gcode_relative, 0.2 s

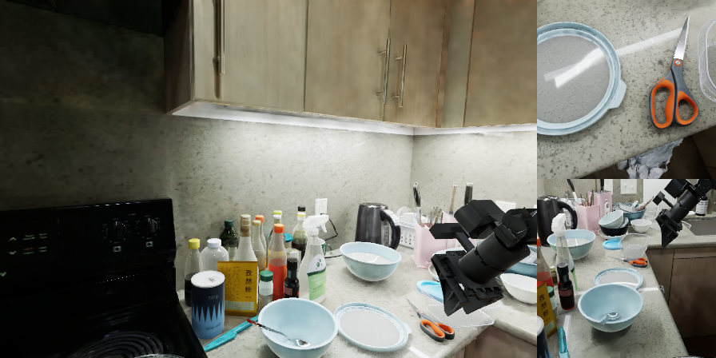R 448 -124 142, 58 -15 -80, -28 -96 -2, 47. Camera 173 491 475, 88 -46 -11, -46 -89 2

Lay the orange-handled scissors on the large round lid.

G91 G1 X16.9 Y-18.1 Z-14.9 A0.5 B1.3 C-2.4 S46.5
